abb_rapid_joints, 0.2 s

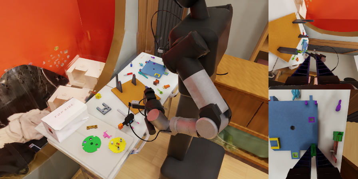R joints 7 -28 -8 -110 -32 78 -96, 280 -371 27, 33 3 -94, 10 -99 0, 14. L joints 43 28 -9 -117 130 44 120, 199 113 188, 70 -70 -14, 14 -5 99, 21. Camera -172 843 942, 38 -62 -68, -85 -53 0
T_ROB_R: MoveAbsJ [7.5,-28.4,-8.0,-110.1,-31.8,77.6,-96.3], vmax, fine, tool0;
T_ROB_R: g_MoveTo 14.0;
T_ROB_L: MoveAbsJ [43.5,27.9,-8.7,-117.4,129.6,43.7,120.4], vmax, fine, tool0;
T_ROB_L: g_MoveTo 20.8;

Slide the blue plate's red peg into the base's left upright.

T_ROB_R: MoveAbsJ [7.4,-28.2,-8.0,-110.2,-31.4,77.9,-95.8], vmax, fine, tool0;
T_ROB_R: g_MoveTo 0.0;
T_ROB_L: g_MoveTo 20.5;
